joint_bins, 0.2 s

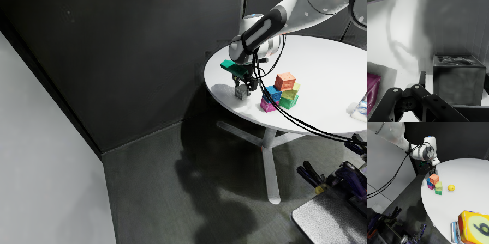R joints 9 67 -12 -71 16 136 78, 732 7 31, 0 0 -100, 99 10 0, 77. Camera 134 551 614, 67 -23 -70, -43 -90 -11

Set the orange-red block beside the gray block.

132 109 124 114 130 123 140 255
